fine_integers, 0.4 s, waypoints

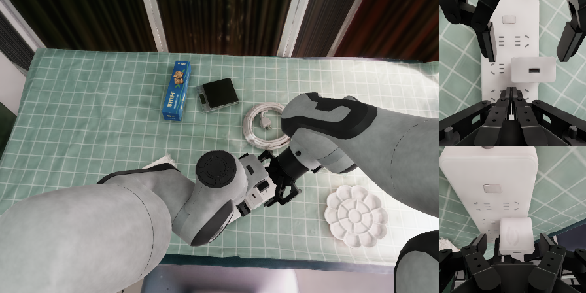R 418 -122 73, -37 60 -70, -86 -52 1, 72. L 403 -61 57, 9 -15 -99, -86 -52 0, 1. Camera 209 -24 860, 40 1 -92, 0 -100 -1
41839,-12243,7298,-22635,12836,9525,7185,40314,-6068,5680,26553,-14964,2264,133

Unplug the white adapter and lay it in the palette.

40857,-11594,6011,-22677,12770,9387,3189,40393,-6088,5129,26559,-14956,2273,41
